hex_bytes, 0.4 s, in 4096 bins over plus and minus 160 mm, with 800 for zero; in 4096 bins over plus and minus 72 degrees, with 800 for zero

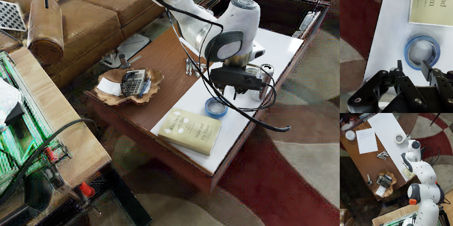R 157 620 545, -1 100 0, -93 -1 37, 40. Camera 725, -8 79 61, 99 10 0

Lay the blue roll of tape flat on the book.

7C77F19ED8008008008AD
